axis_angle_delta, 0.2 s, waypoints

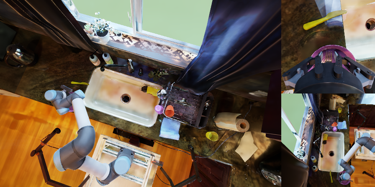R 372 631 25, 13 -3 -99, -16 -99 1, 42. Camera 396 -20 1271, 15 5 -99, 30 -95 0

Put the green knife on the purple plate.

position: 0.0 -0.1 0.7; rotation: -0.76 -0.64 0.07 0.1; gripper: 4.2
